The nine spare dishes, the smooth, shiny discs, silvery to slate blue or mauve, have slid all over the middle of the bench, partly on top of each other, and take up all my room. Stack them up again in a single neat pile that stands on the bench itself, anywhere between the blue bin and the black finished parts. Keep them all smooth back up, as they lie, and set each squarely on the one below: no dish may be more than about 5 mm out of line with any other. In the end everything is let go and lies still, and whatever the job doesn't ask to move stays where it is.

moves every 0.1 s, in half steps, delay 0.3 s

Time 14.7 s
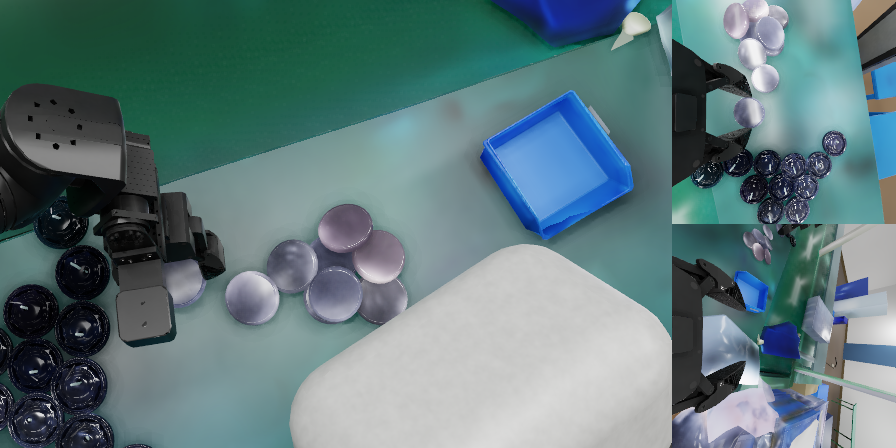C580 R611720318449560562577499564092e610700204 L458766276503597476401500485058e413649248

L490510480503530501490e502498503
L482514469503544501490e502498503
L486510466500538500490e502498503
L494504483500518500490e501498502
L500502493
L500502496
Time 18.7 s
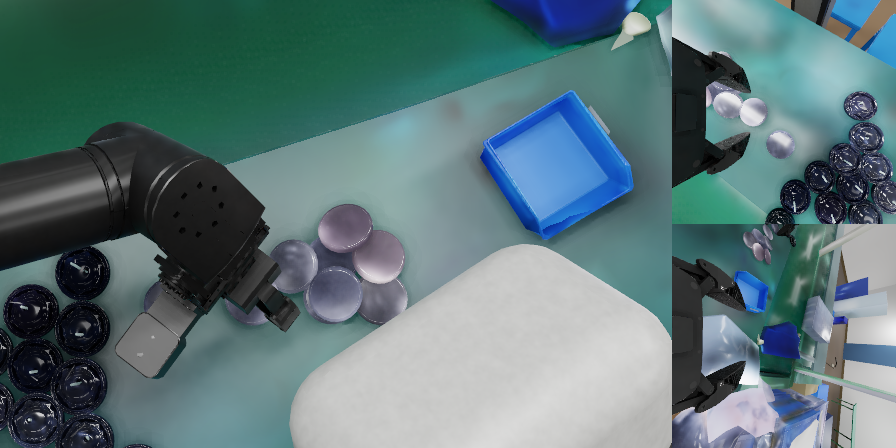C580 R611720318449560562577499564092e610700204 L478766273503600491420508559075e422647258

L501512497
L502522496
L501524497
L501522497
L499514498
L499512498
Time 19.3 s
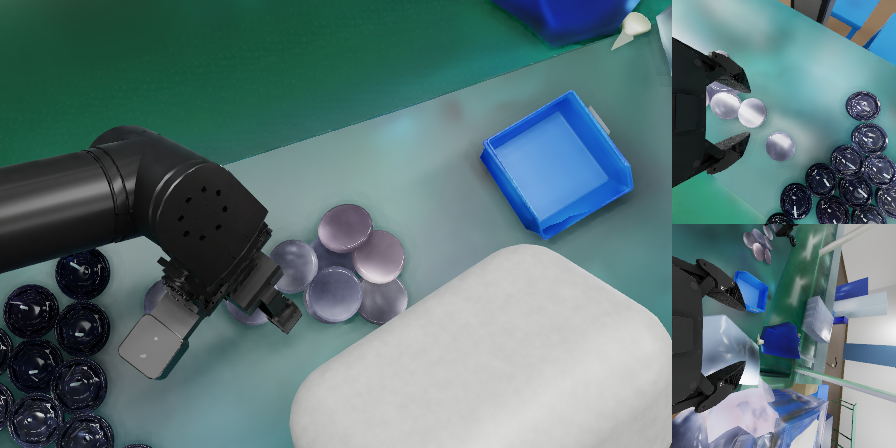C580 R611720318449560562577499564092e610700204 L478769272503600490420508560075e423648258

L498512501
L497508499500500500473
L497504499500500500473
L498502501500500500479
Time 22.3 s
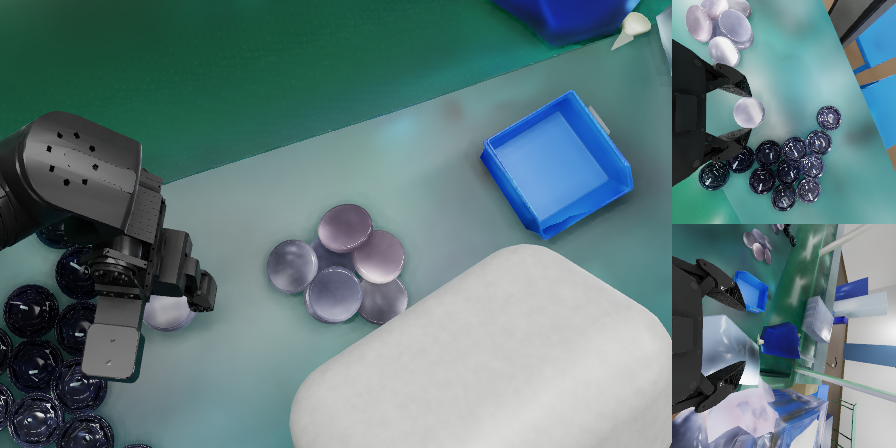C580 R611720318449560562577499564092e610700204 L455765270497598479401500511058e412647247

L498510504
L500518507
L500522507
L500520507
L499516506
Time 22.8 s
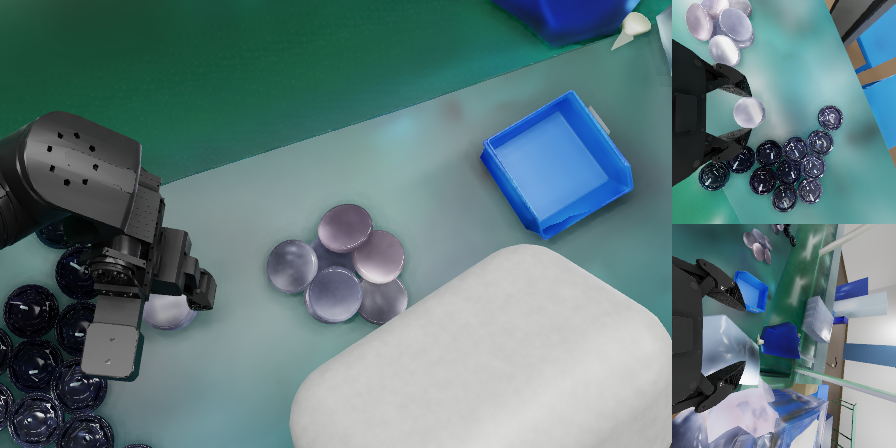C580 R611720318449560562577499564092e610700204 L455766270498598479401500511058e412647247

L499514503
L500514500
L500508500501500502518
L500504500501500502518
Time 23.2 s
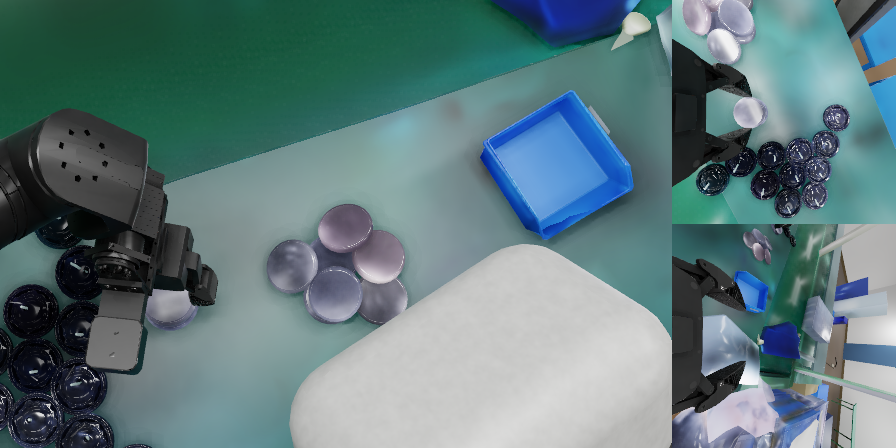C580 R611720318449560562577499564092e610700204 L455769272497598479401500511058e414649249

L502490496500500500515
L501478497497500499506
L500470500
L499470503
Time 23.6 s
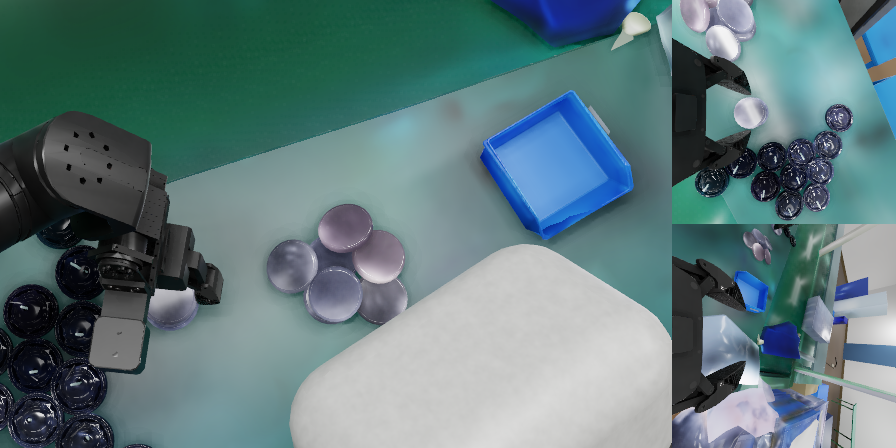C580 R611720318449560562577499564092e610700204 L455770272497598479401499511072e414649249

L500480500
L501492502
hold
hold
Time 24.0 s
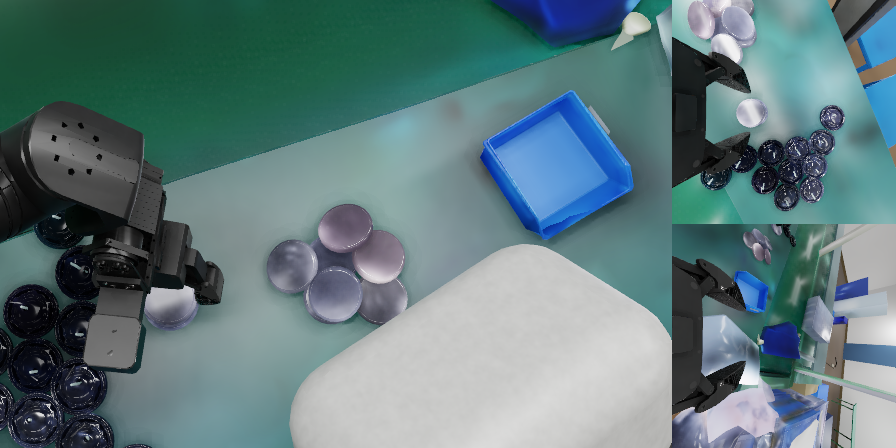C580 R611720318449560562577499564092e610700204 L455765272497598478401499511075e413647248

hold
L508500502503508501500e503500505
L530502507508528502500e519498521
L565504513516556502500e538496544
L598504515519578500500e559496562
L625500513522590498500e575496568
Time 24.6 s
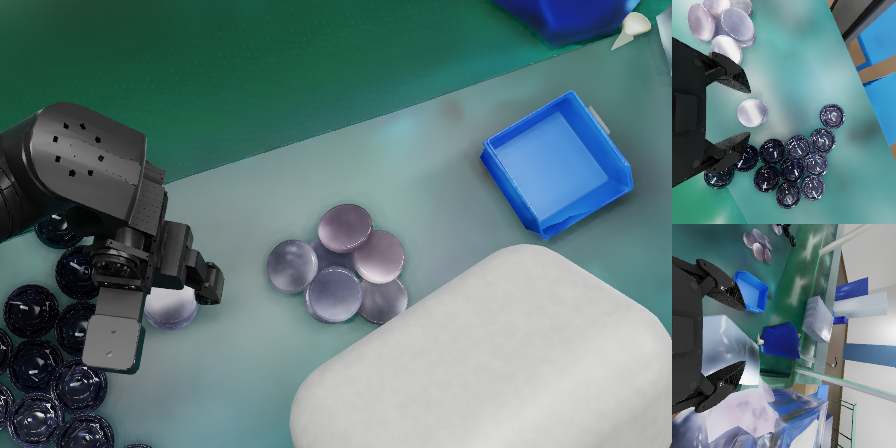C580 R611720318449560562577499564092e610700204 L456765272495598480401498516075e414646250

L642496506525596494500e584494567
L652492492524596489500e587492561
L642488480520584487500e581492548
L616486473514566489500e565494534
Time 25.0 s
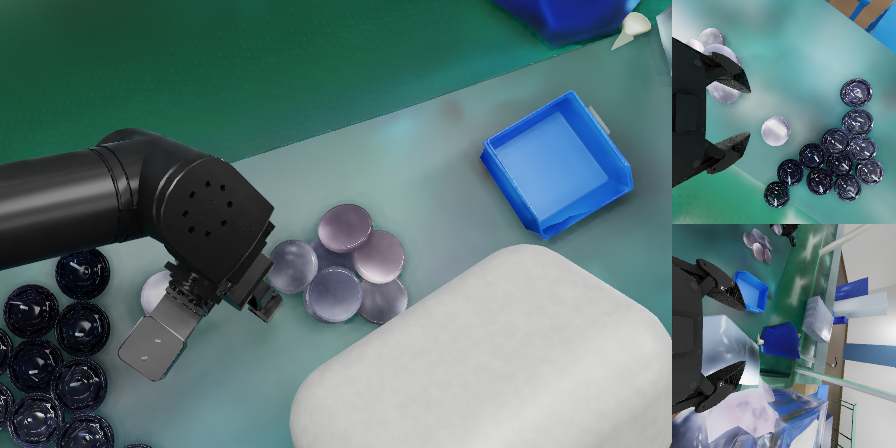C580 R611720318449560562577499564092e610700204 L475766276489599501424491565075e425646260

L573490477510542494500e542498521
L530496488503518498500e520500509
L507500496
hold
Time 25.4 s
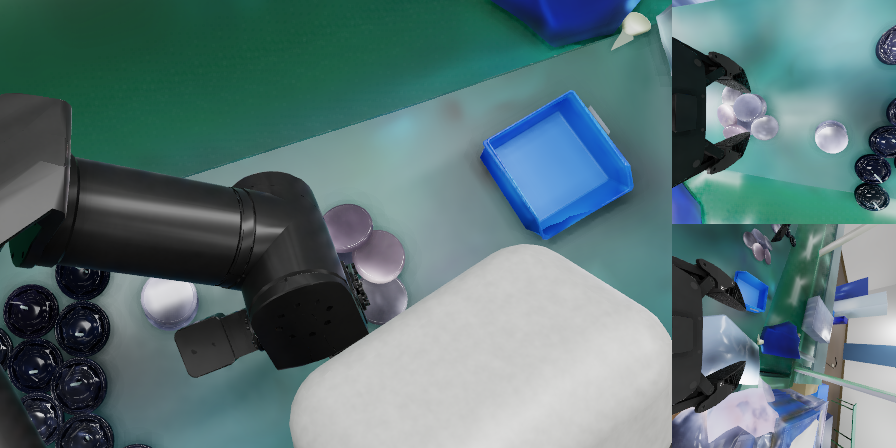C580 R611720318449560562577499564092e610700204 L500764274502598517467484593075e439645269

hold
hold
L501510502
L500518504501500502500
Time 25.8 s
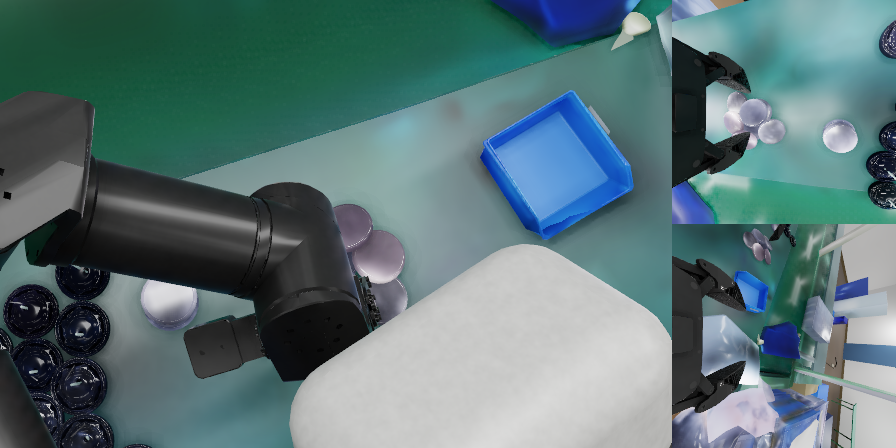C580 R611720318449560562577499564092e610700204 L502763273503598518471484594075e442645270

L500522500
L500520500e493540493
L497516499e488542489
L502514499
L503508501500498500473
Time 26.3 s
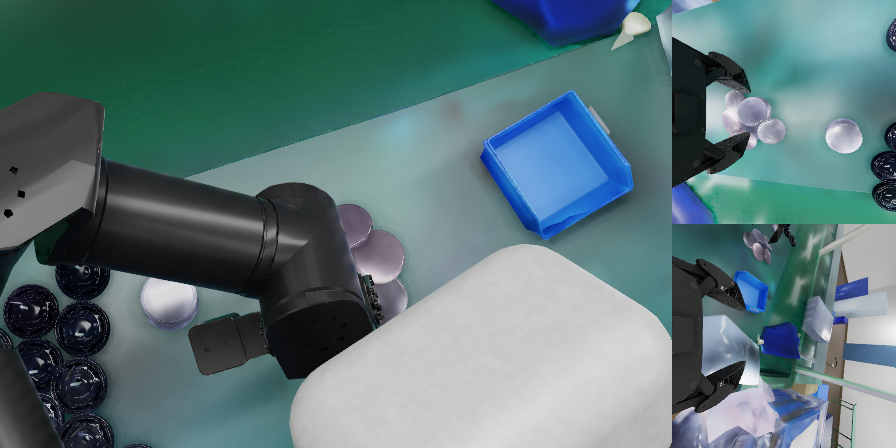C580 R611720318449560562577499564092e610700204 L502766274502598519472483594075e442647270

L502504499500498500473
L501500497500500500479e490522492
L501500497500500500490e488526489
L502490496499498498490
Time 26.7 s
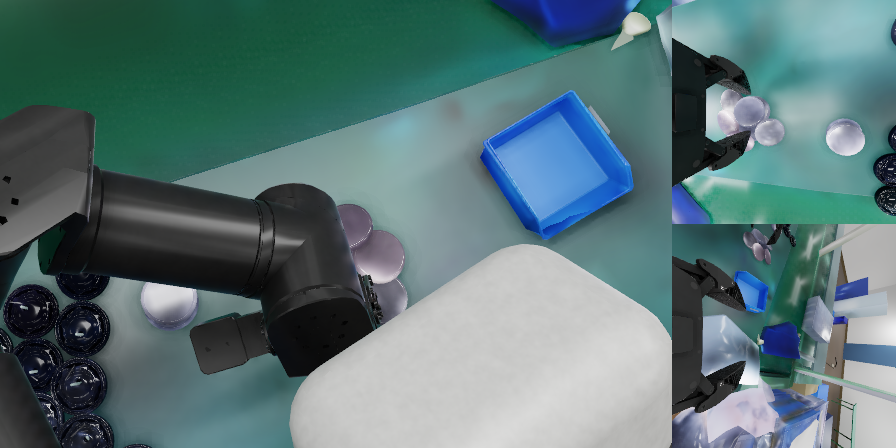C580 R611720318449560562577499564092e610700204 L502768274502598519471483594065e441652269

L502478499500498500490
L497468499
L499468498
L499472498e483504492
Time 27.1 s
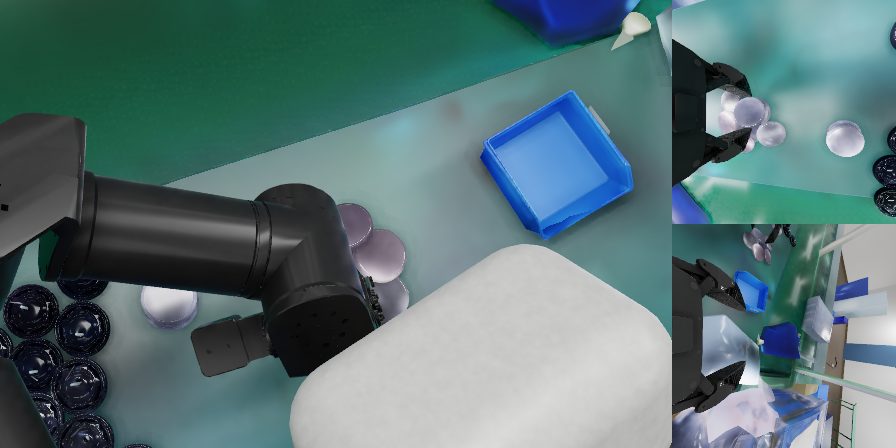C580 R611720318449560562577499564092e610700204 L502767273502598518471483594059e440654268

L499484498e486510490
L502494496
L502498496
L501500497
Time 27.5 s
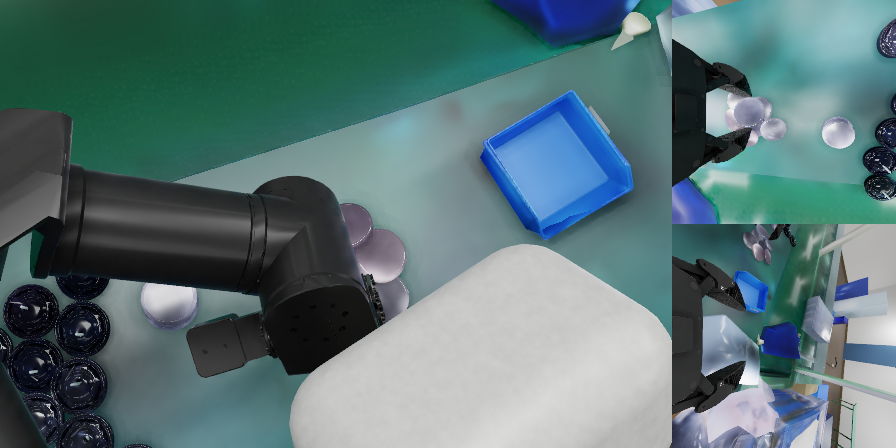C580 R611720318449560562577499564092e610700204 L502762274501598519471482594059e438652268

hold
hold
hold
hold
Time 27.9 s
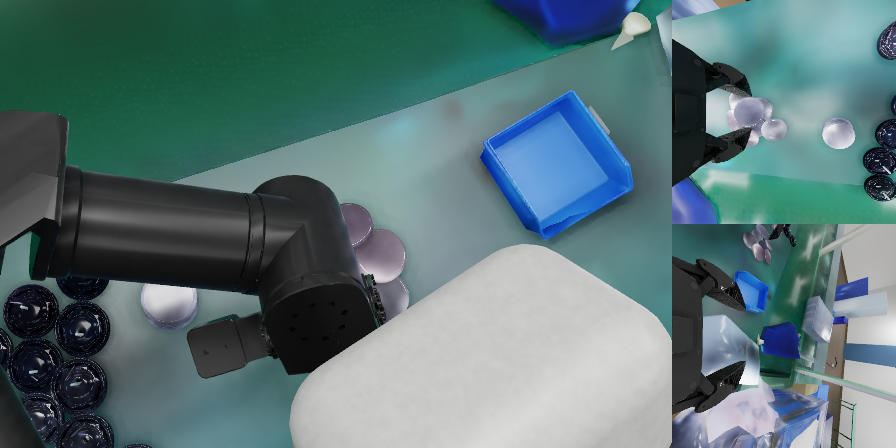C580 R611720318449560562577499564092e610700204 L502761273501598519471482594059e438652268

hold
hold
L483502499497492499490e487498494
L440506498489468502490e458492479
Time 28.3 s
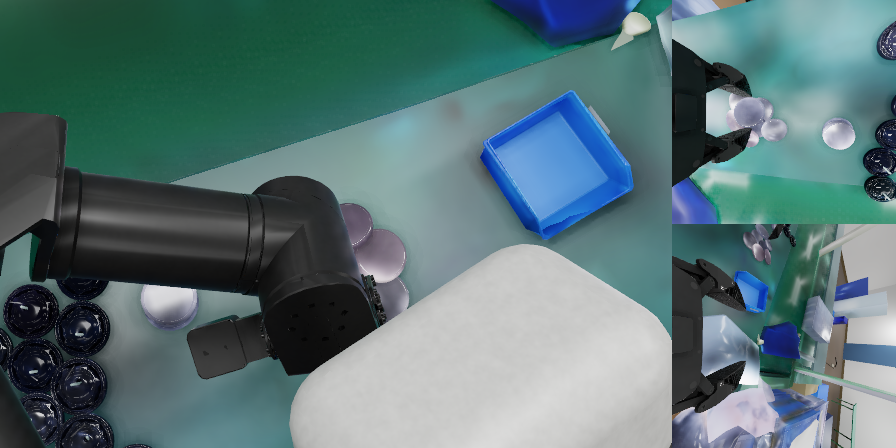C580 R611720318449560562577499564092e610700204 L502761273501598519471483594059e437652267

L386510497482438505490e427484457
L349512502478414507490e404476436
L337508498476398503490e396474417
L344502494479392501490e399474403
L361498492484398501490e415478400
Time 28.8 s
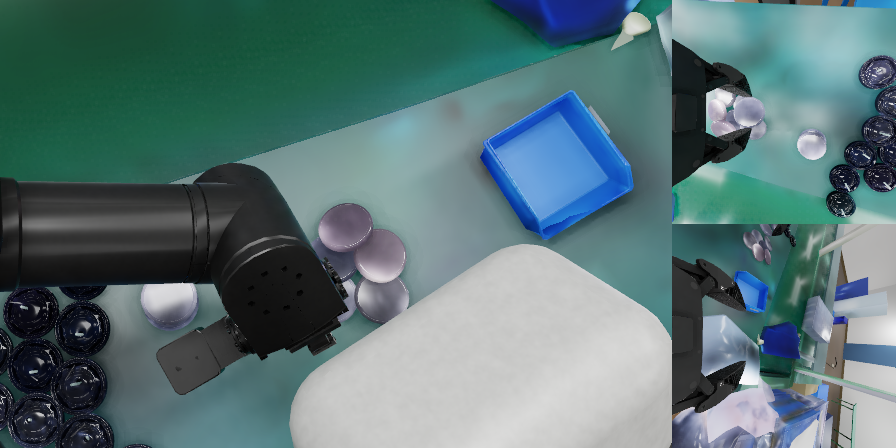C580 R611720318449560562577499564092e610700204 L488763271497600508444491582059e427651261

L391496494490418499490e438484414
L430498498494448499490e463490443
L467500500497480499490e485494476
L491500501
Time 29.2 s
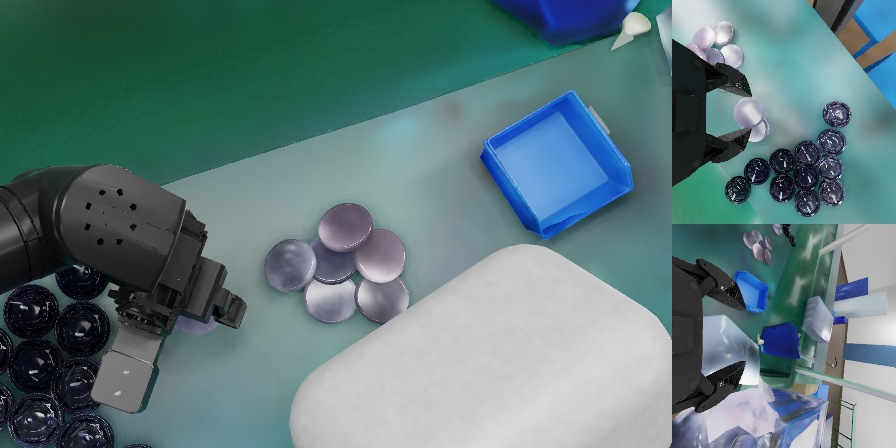C580 R611720318449560562577499564092e610700204 L461763269498600491404500526059e410646244

hold
hold
hold
hold
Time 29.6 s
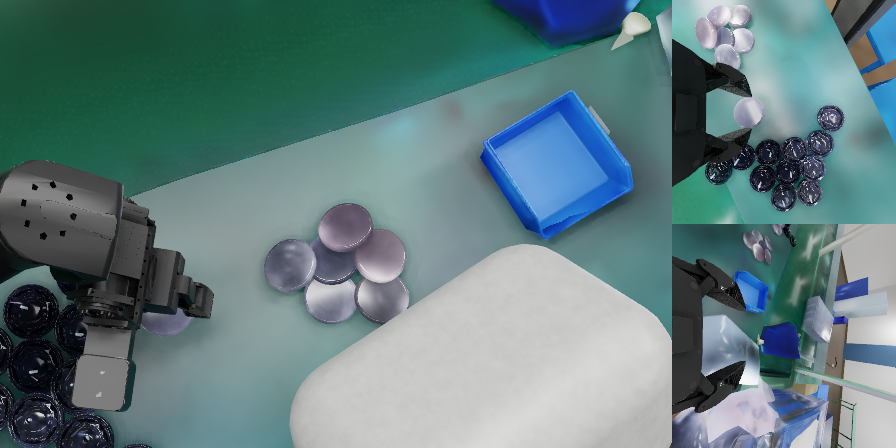C580 R611720318449560562577499564092e610700204 L455762269500599489401501512059e406646238

L499510506
L500516512
L501520513
L502518511
L502516511
L502510506
L502510503
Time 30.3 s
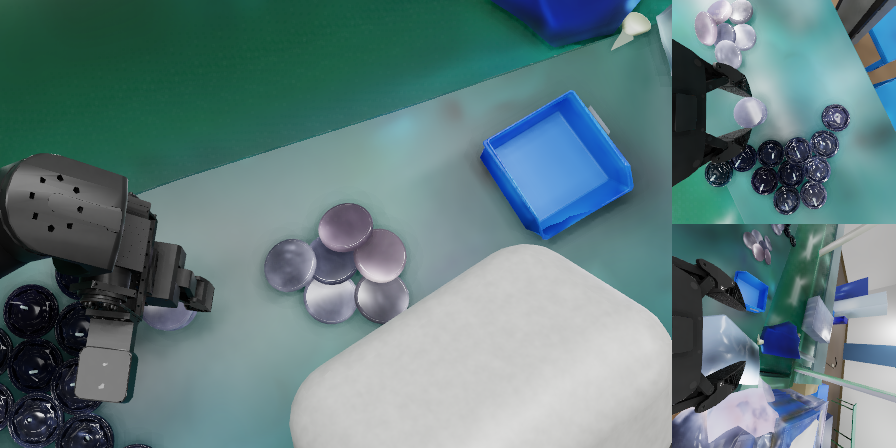C580 R611720318449560562577499564092e610700204 L455765271500599489401501511059e407646240

L501512502
L501508502499498498517
L501504502499498498517
L502490499500500500514
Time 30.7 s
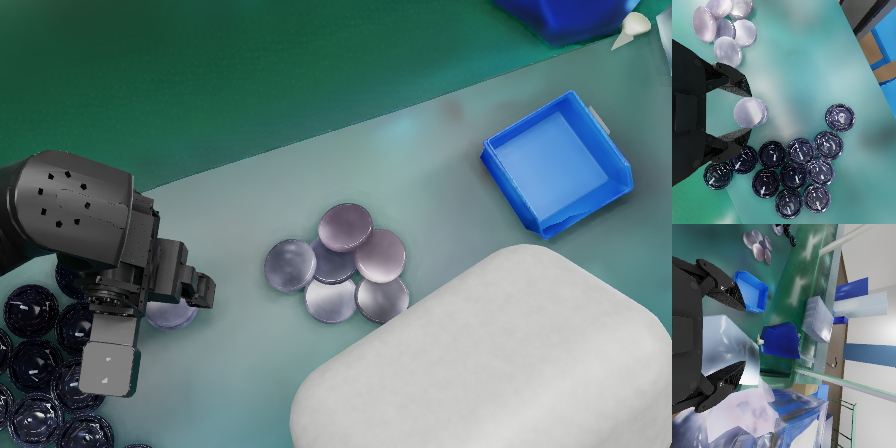C580 R611720318449560562577499564092e610700204 L455767272500599489401501511059e408648242

L502478499500500500506
L503468501
L502468503
L504480502
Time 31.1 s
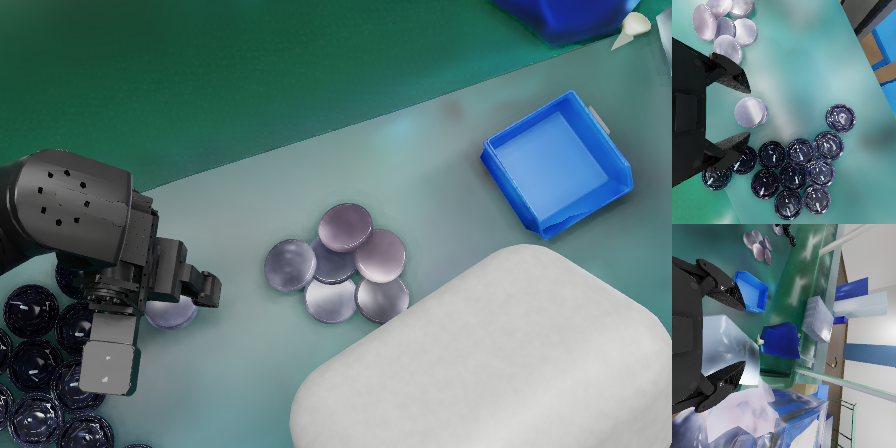C580 R611720318449560562577499564092e610700204 L455767271500599488401501510075e408647242

L501492502
hold
hold
hold
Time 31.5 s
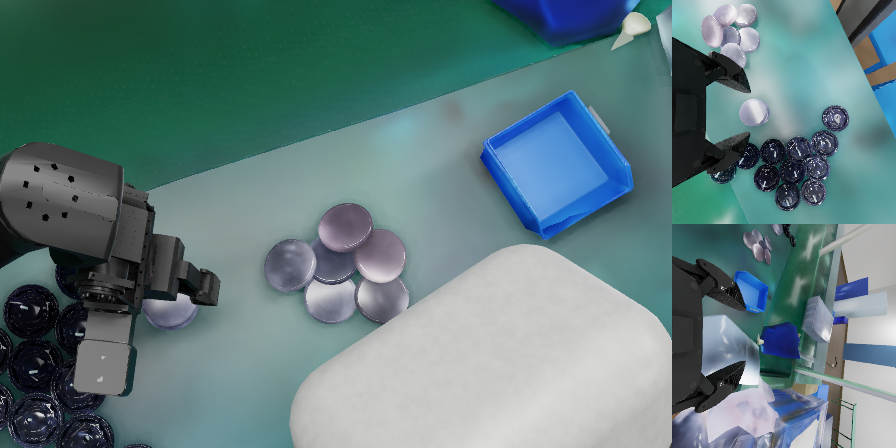C580 R611720318449560562577499564092e610700204 L455762272500599488401501510075e407645241

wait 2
L506500506502504499500e502498503
L519502514505512497500e510496515
L535506528507522493500e519494530
L550510537511532491500e531490544
L560512542512540490500e540486555
L568512539511548488500e551484560
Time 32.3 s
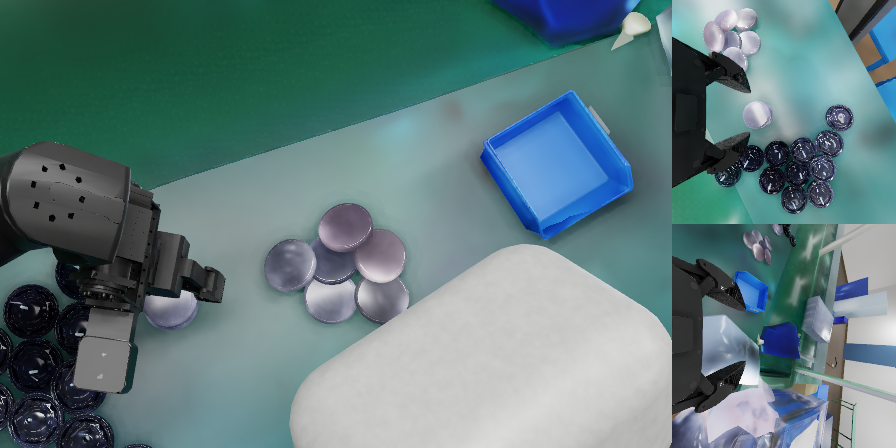C580 R611720318449560562577499564092e610700204 L457762274502600491401503516075e409644243

L571510533507552488500e558482565
L570508524505556490500e566480565
L566508514502560492500e569480560
L555506505500558496500e571480554
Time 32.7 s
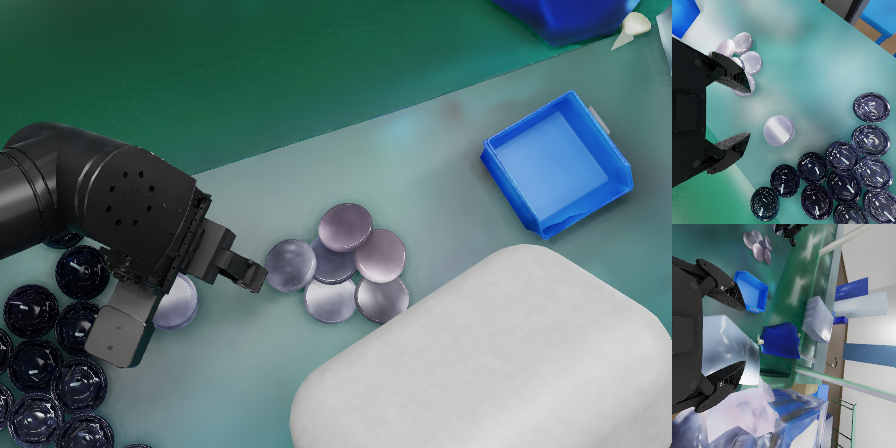C580 R611720318449560562577499564092e610700204 L471764282510599497412510546075e417642253

L545504500497554499500e571482547
L533504496496550500500e565482539
L522504493494542502500e557486530
L510502494495530503500e542490521
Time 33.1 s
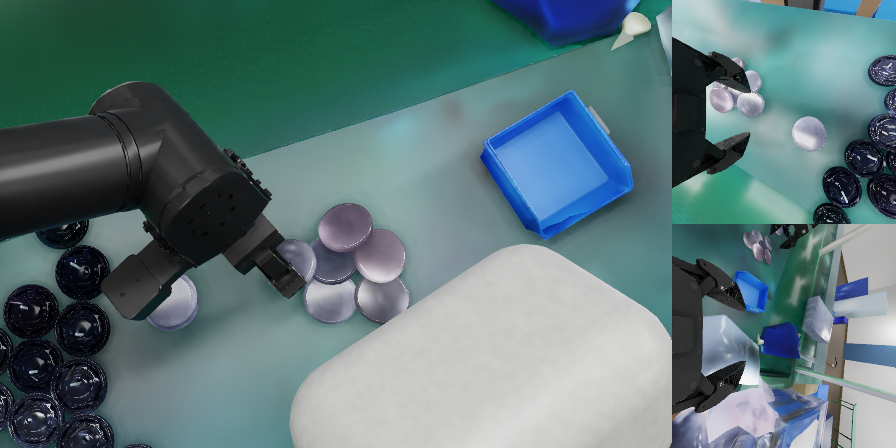C580 R611720318449560562577499564092e610700204 L484765284514599493439515578075e430638264

L503502498498518504500e526494512
L500502500499506503500e513498506
hold
L497502502
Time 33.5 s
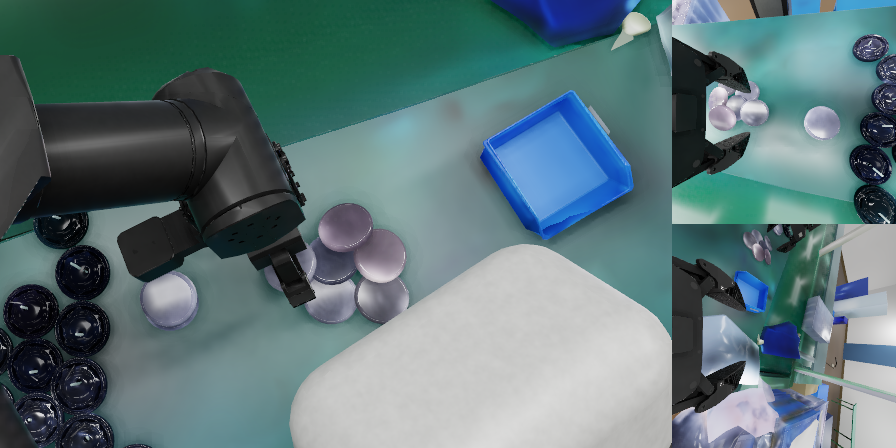C580 R611720318449560562577499564092e610700204 L489765282511598486461518591075e440635269

L497502502
L497502502
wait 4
L500510500
L501518497499500503500
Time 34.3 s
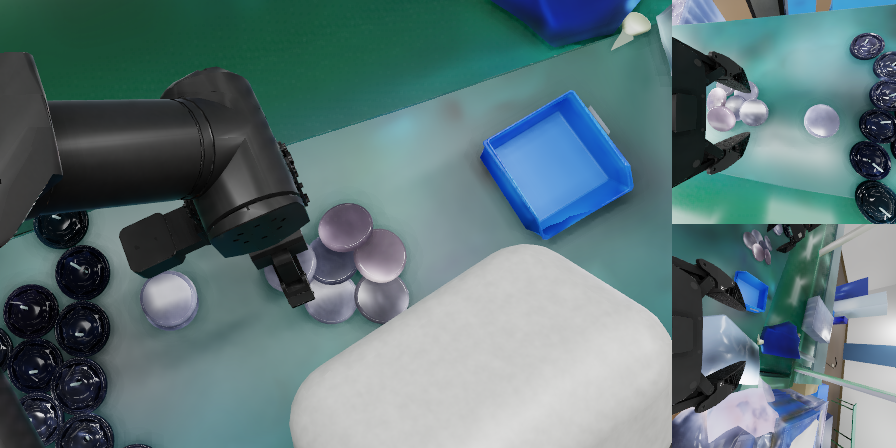C580 R611720318449560562577499564092e610700204 L489766282510598485462517591075e441635270

L500524493500500504500
L502522492e493538497
L500516493e484538494
L507510496
L506508498
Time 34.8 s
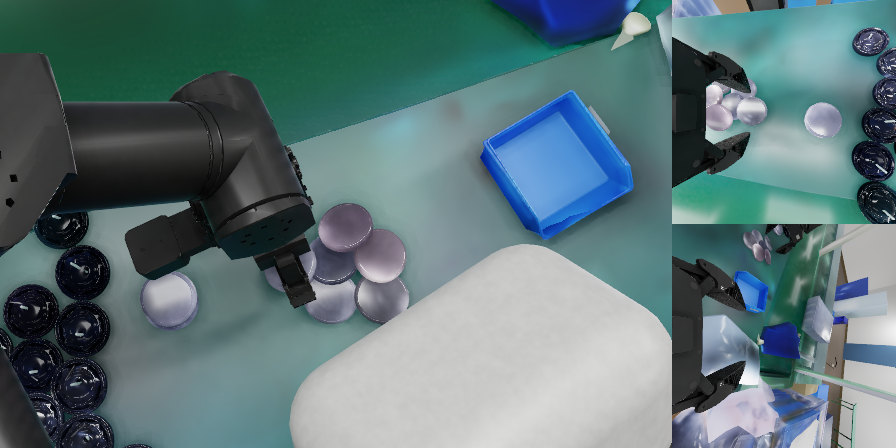C580 R611720318449560562577499564092e610700204 L488769282507599486462516591075e442637271

L503506501500500500473
L503504501500500500473e490524495
L502500499500500500478e486526493
L505500497499500498489
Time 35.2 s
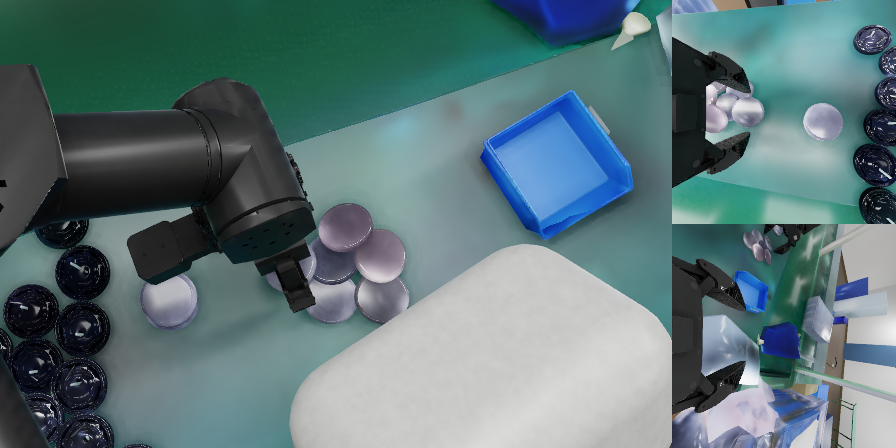C580 R611720318449560562577499564092e610700204 L489771282507599486462516591073e440642270

L506488498499500498489
L504476500500500500489
L499468503
L499468503e482496490
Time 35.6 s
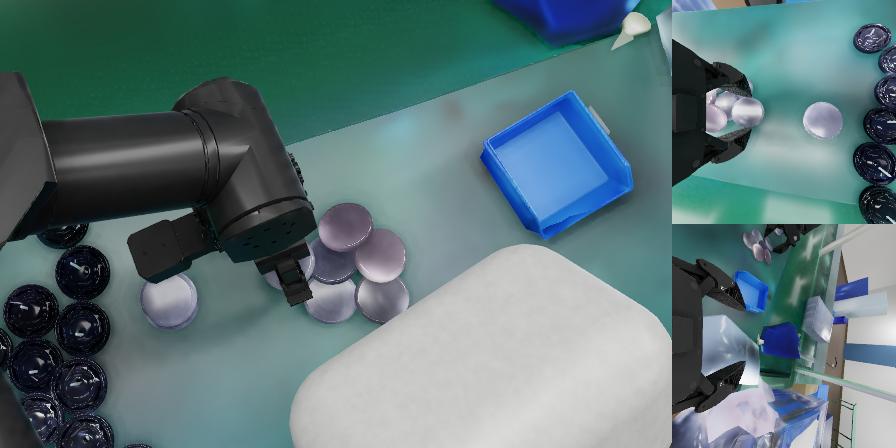C580 R611720318449560562577499564092e610700204 L488771282507599486462516591060e439645269

L499472503e479502490
L506484501
L504494500
hold
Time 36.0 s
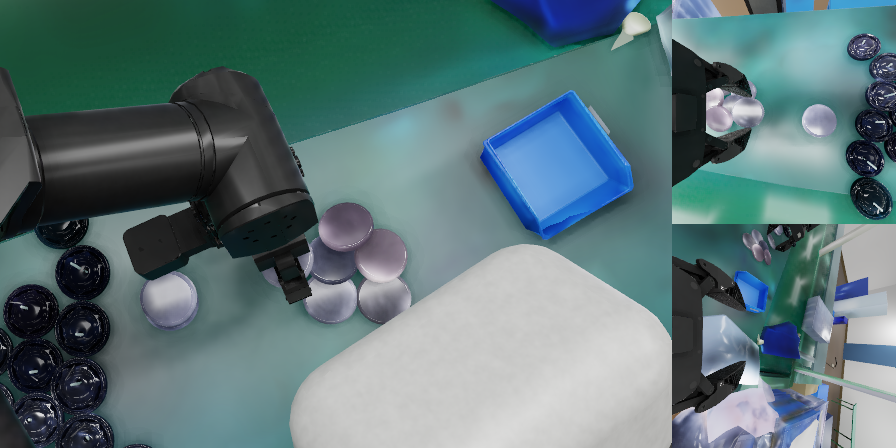C580 R611720318449560562577499564092e610700204 L488766282506599486462515591060e437642268

hold
hold
hold
hold
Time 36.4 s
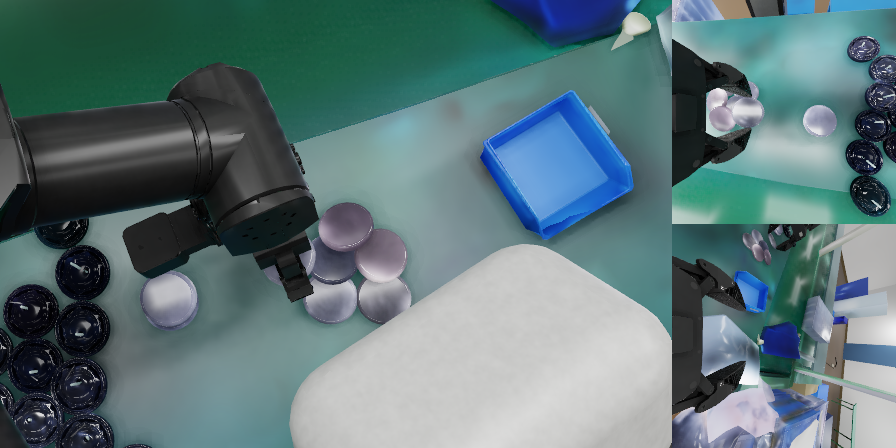C580 R611720318449560562577499564092e610700204 L489764282507599486462515591060e436642268

hold
L497500499500498500490e496500498
L492500498500490500490e488500493
L483502499500478500490e478502488
L474502500501468502490e469502482
L461502502502460503490e462502477
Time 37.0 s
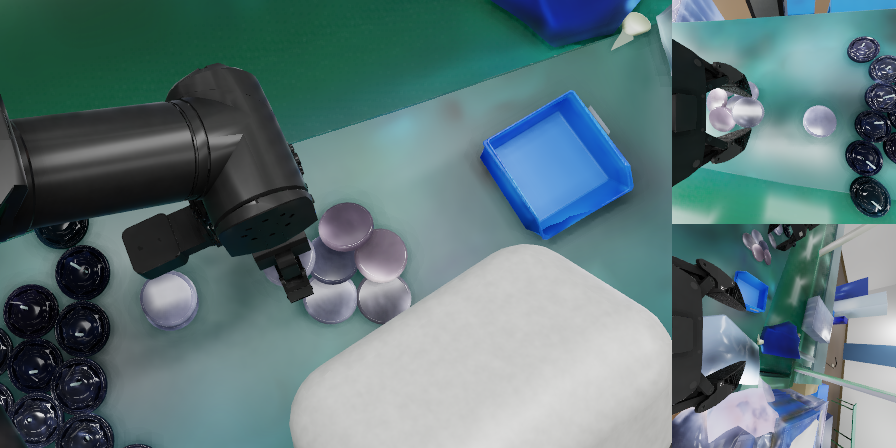C580 R611720318449560562577499564092e610700204 L488764282507599486461516591060e435642267

L450502499502454506490e456502472
L439502494499448510490e452502467
L435498492498446511490e452502462
L429498486496444512490e451504458
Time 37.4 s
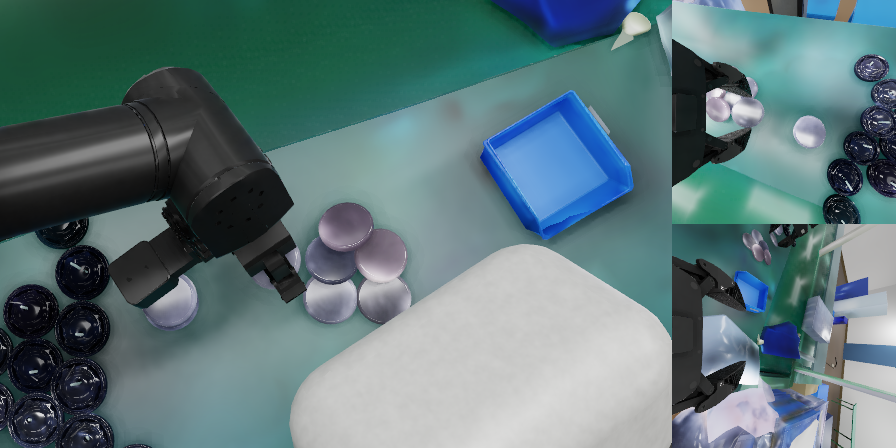C580 R611720318449560562577499564092e610700204 L483764281509599489440514579060e429643263

L427496478493446514490e453504457
L427494471489448516490e459504458
L432492468489452516490e462504460
L439490468488458515490e466502462
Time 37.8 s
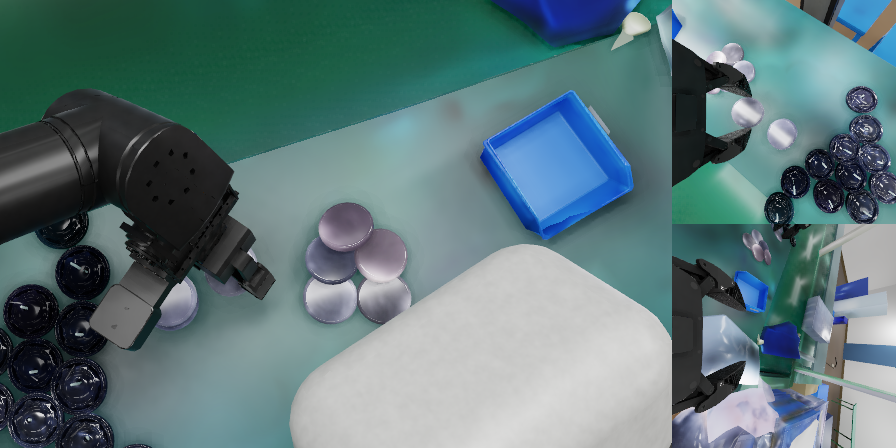C580 R611720318449560562577499564092e610700204 L471763279505599489414510550060e420643256

L449490469489466512490e474502467
L460492476491476508490e482502476
L475496483494486506490e489502486
L487500494498494504490e497500495
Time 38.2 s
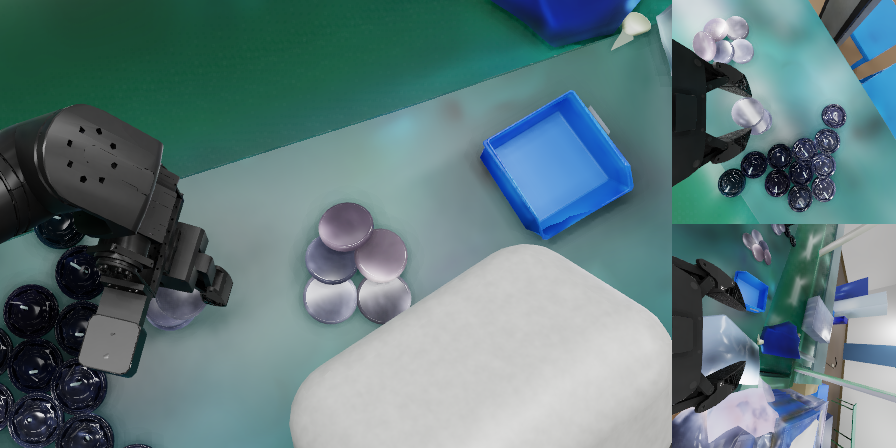C580 R611720318449560562577499564092e610700204 L459761272499598481402503520060e413644249

L496500500
hold
hold
hold
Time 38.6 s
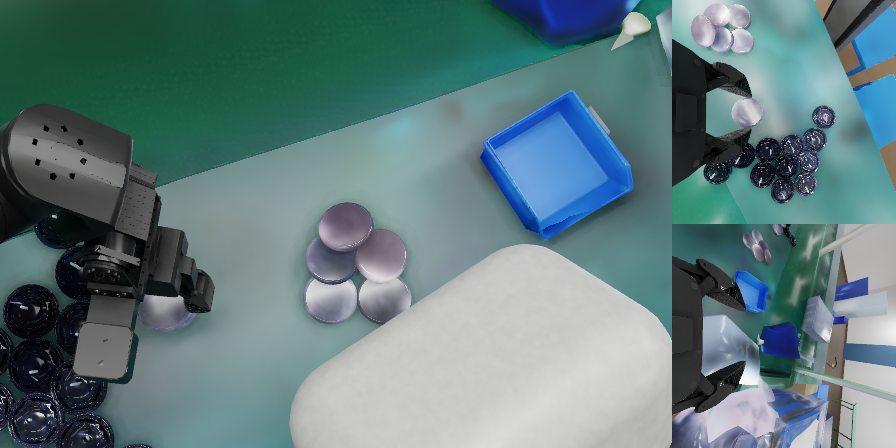C580 R611720318449560562577499564092e610700204 L455760269498597478401500512060e411644246

hold
L499510506
L499518510
L501520509
L502518506
L500516504
L501514502
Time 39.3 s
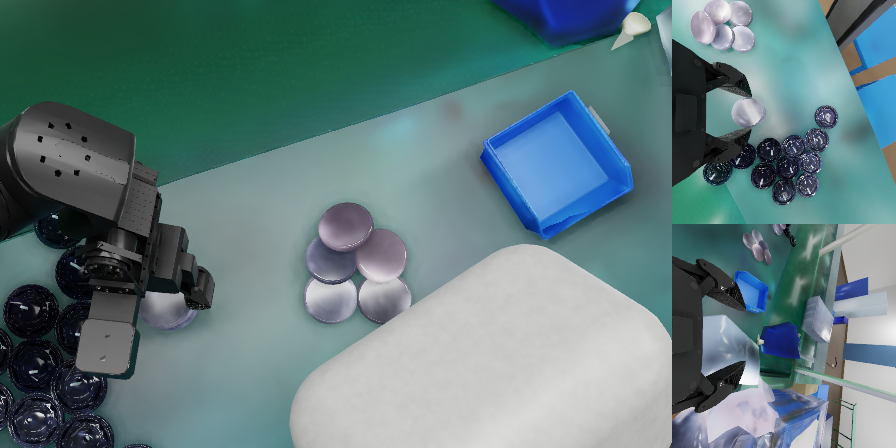C580 R611720318449560562577499564092e610700204 L455762270497597478401500511060e411645247

L501512502
L503508501499500498516
L501504502499500498516
L500490500500500500513
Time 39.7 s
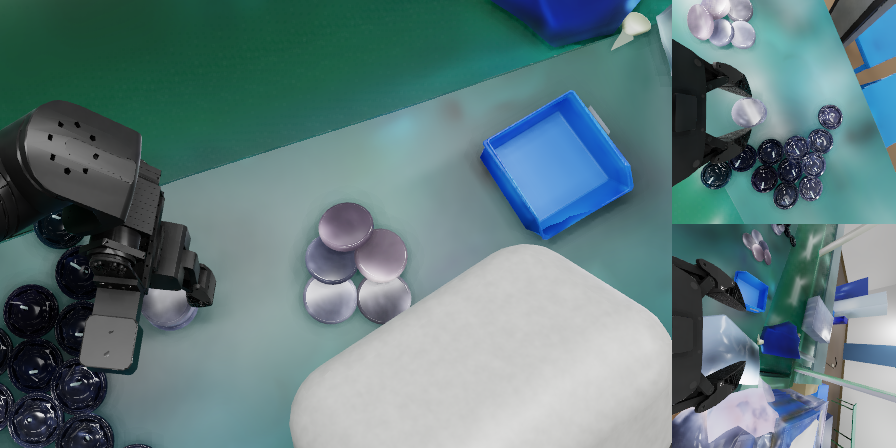C580 R611720318449560562577499564092e610700204 L455765271497597478401500511060e413647248

L500478500500500500506
L503470501
L501468502
L501478502
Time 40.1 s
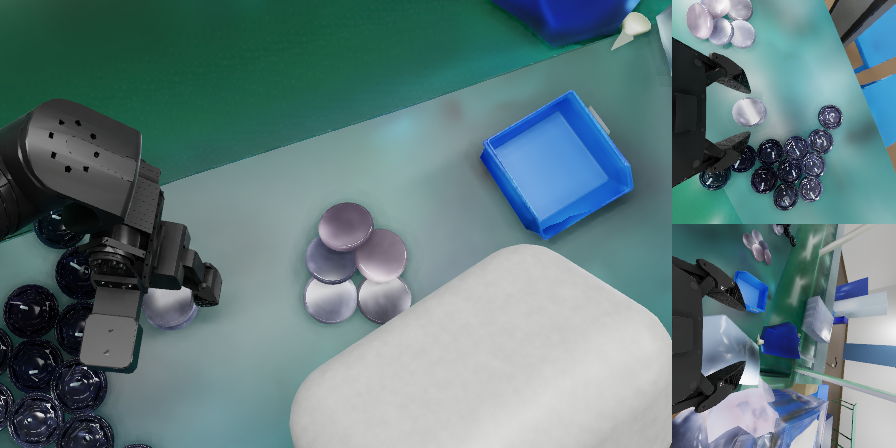C580 R611720318449560562577499564092e610700204 L455765271498597477401500511074e413647248

L501490502
hold
hold
hold
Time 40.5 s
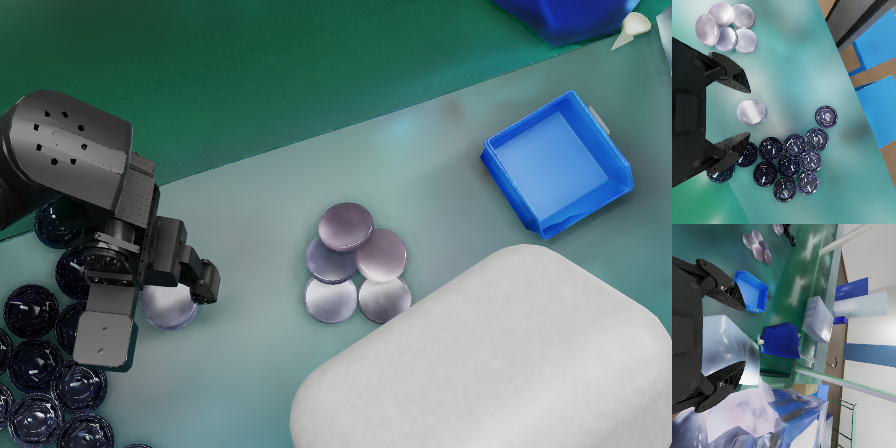C580 R611720318449560562577499564092e610700204 L455760271498597477401500511075e412644247

hold
L507502507e506504506
L525508524497496499500e521512525
L553516545495492496500e545526547
L583522563495492492500e563538561
L613524572493490485500e581548567
L642522573493488481500e593554564
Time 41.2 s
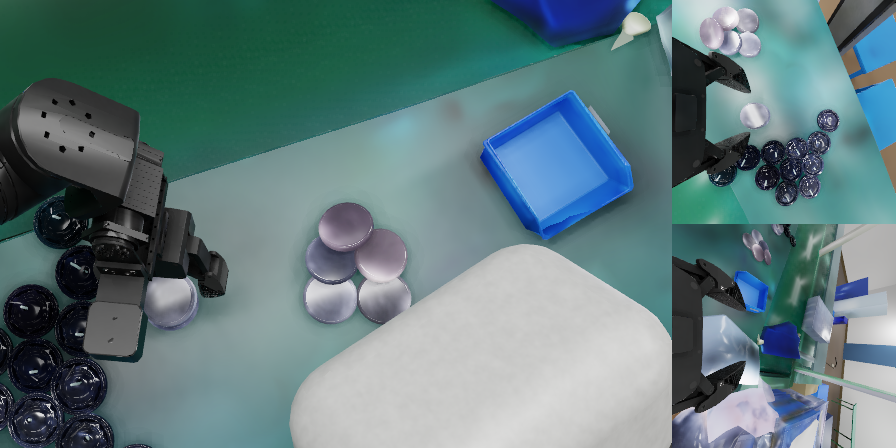C580 R611720318449560562577499564092e610700204 L458760274499597476400501509075e415646251

L654516565494488480500e597554554
L651508550494488480500e590550540
L625504536495490482500e574540526
L581502522497494488500e547526515
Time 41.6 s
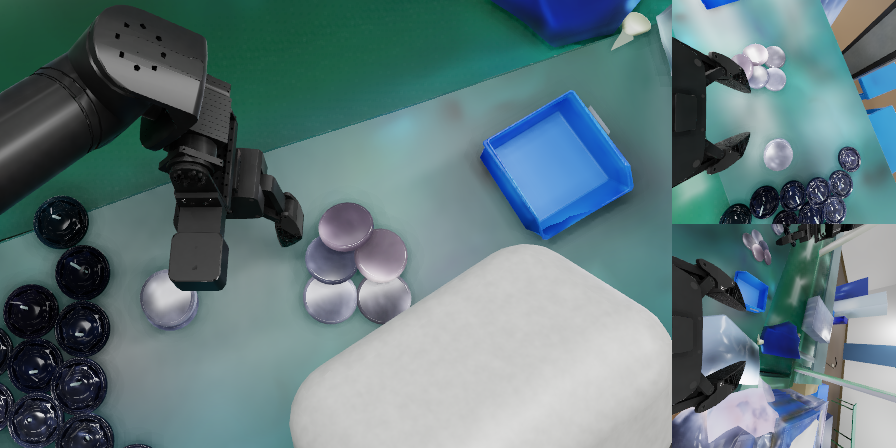C580 R611720318449560562577499564092e610700204 L482764288511595471401512501075e430654262

L533502510500496496500e520510506
L507502503
hold
hold
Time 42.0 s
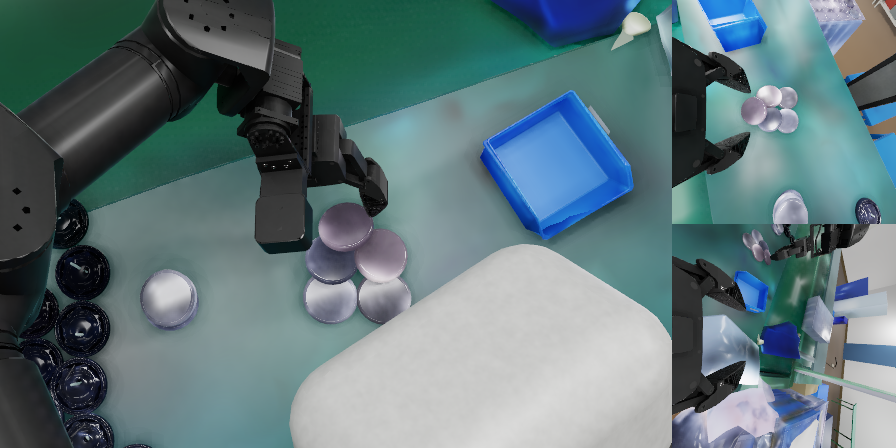C580 R611720318449560562577499564092e610700204 L503764294523592470403523495075e443661268

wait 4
L504512495
L508522490
L509528485
L507518488
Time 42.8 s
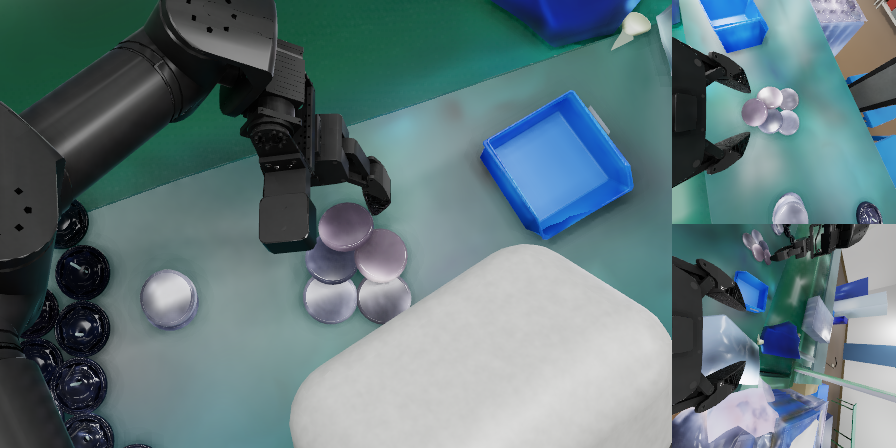C580 R611720318449560562577499564092e610700204 L504765294523593470403523494075e443661268

L506510494e507520496
L505510497e506522494
L505506497497500499473
L500502500498500501473
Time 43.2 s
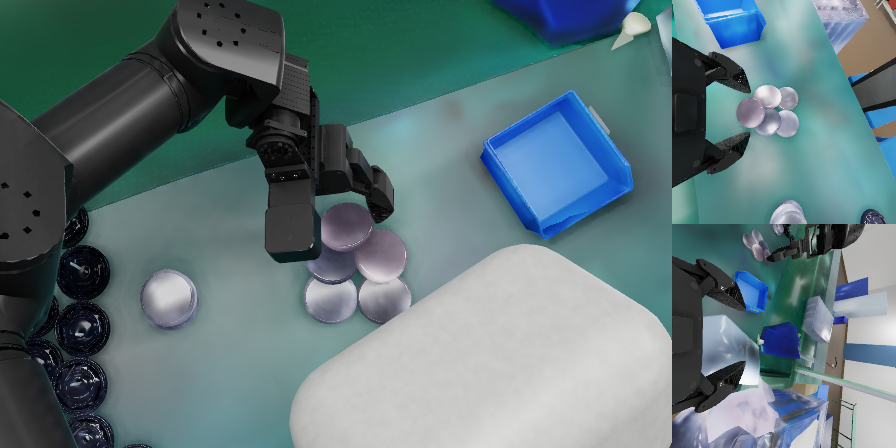C580 R611720318449560562577499564092e610700204 L505768292524592470403523494075e444663267

L502500503500500500478
L501500502500500500491
L499488503500500500491
L499478506500500500491e487502494
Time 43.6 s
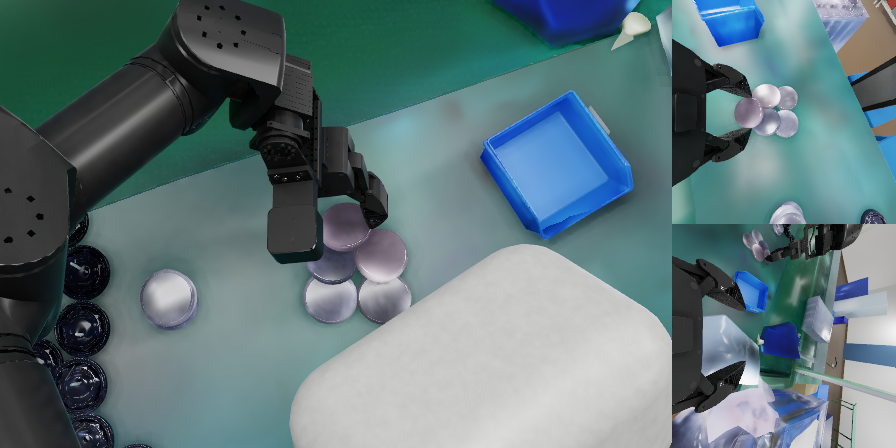C580 R611720318449560562577499564092e610700204 L505769292523592469403522494058e444665267

L498470508e484500494
L503470505
L501474502
L494474502
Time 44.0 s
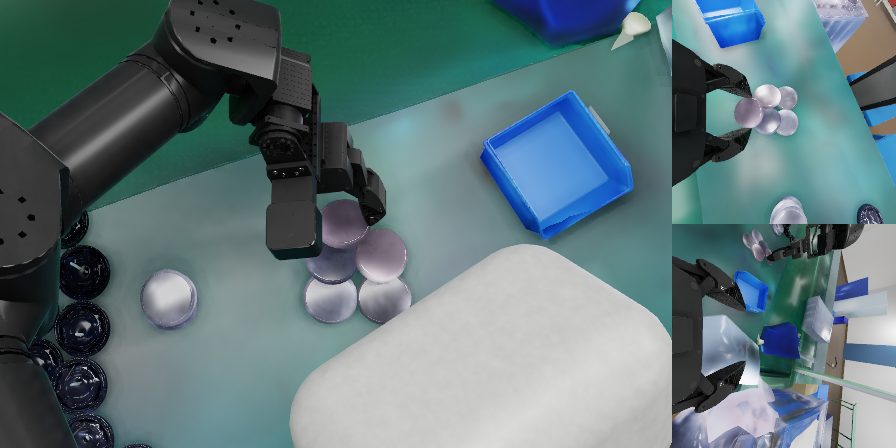C580 R611720318449560562577499564092e610700204 L504767293522593469402521494058e443665266

L490472499
L492470498
L492470498
L492474498
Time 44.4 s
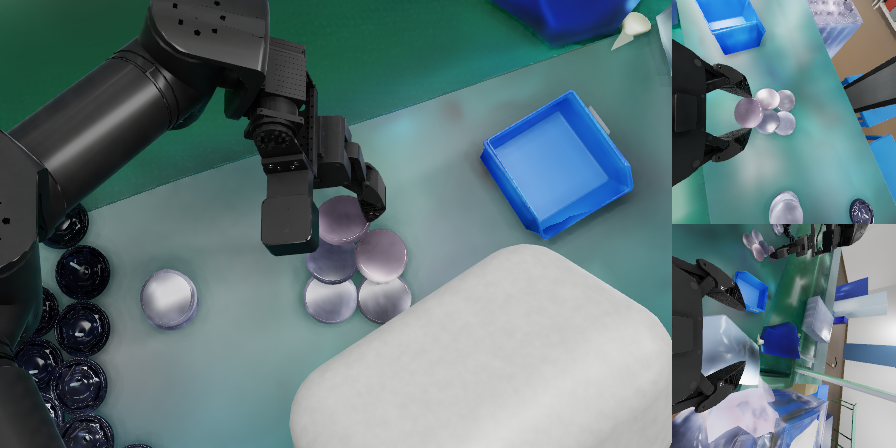C580 R611720318449560562577499564092e610700204 L504762292523592469403522494058e440663266

L494484502
L498494501
Le497508495
hold
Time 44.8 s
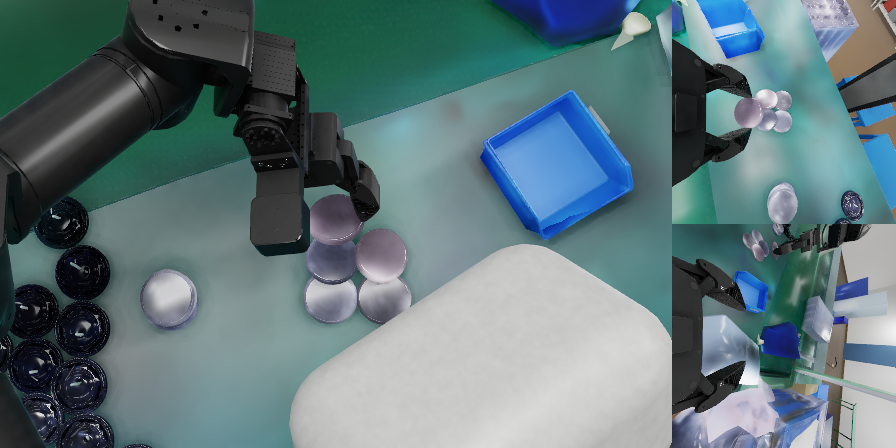C580 R611720318449560562577499564092e610700204 L502757292523592469403522494058e437661265

hold
hold
hold
hold
